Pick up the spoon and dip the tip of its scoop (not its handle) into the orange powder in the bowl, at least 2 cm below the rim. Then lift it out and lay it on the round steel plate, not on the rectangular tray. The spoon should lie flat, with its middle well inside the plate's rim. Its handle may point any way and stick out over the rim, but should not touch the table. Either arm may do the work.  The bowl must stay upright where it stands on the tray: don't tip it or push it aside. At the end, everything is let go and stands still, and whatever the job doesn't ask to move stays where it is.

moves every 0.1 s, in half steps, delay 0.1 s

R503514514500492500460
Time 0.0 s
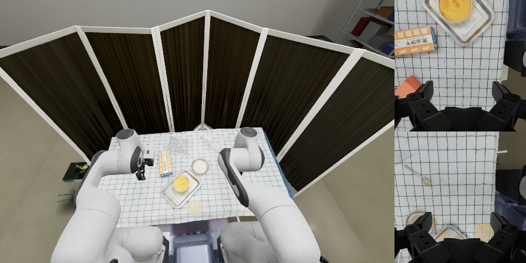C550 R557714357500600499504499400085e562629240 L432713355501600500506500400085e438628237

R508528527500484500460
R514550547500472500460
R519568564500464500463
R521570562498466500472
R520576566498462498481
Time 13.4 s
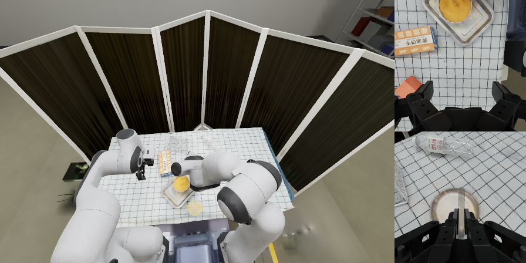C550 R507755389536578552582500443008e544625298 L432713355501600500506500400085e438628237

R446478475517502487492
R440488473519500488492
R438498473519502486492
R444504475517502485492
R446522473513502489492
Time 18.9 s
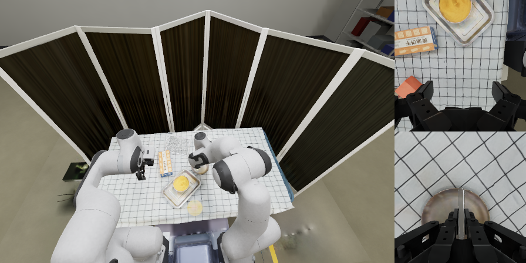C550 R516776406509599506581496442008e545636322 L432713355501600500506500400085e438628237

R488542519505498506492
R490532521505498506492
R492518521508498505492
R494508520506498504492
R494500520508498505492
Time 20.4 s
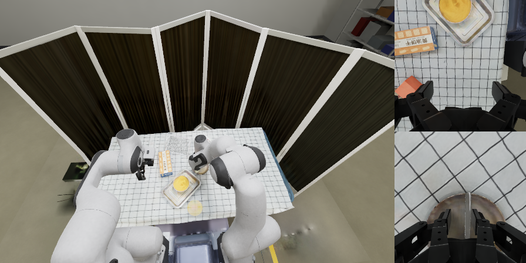C550 R514781410505599509582501443035e543640326 L432713355501600500506500400085e438628237

R506364482496502500540
R506398476496500500537
R506436472494500497529
R507470468494500497521
R507490466492500497512
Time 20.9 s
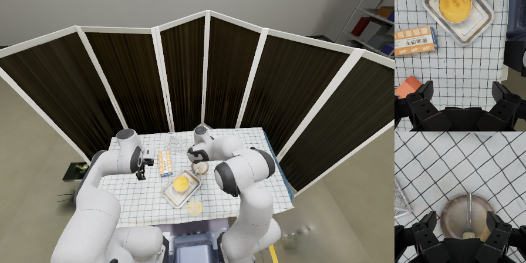C550 R514764413505599511582502443077e546633318 L432713355501600500506500400085e438628237

R507496468492500499500
R507494470494500499500
R506490476
R504488482
R503488488
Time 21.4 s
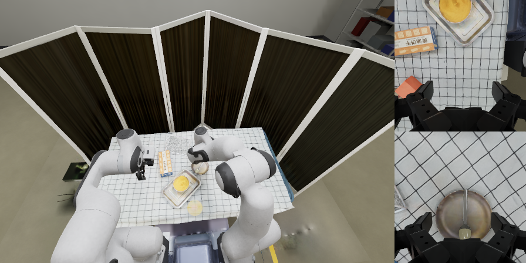C550 R514764409505600508582500443085e547632317 L432713355501600500506500400085e438628237

R501490494
R500496500
hold
R500504504
R500506504
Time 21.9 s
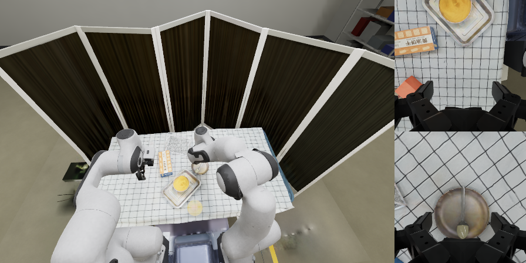C550 R515762408505600508582500443085e548631315 L432713355501600500506500400085e438628237

R500506504
R498504504
R498504504
R498504504
R498504504
R498504504
R498504504
R498504504
R498502504
R497500506
R497500506
R497500506
R497500506
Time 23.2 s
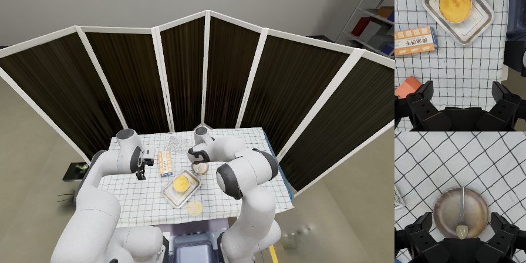C550 R515763408505600508582500443085e547632315 L432713355501600500506500400085e438628237

hold
hold
hold
hold
hold
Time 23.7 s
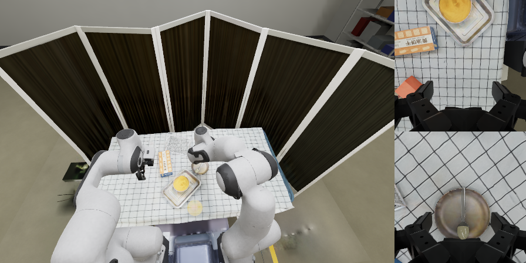C550 R515763409505600508582500443085e547632316 L432713355501600500506500400085e438628237

done
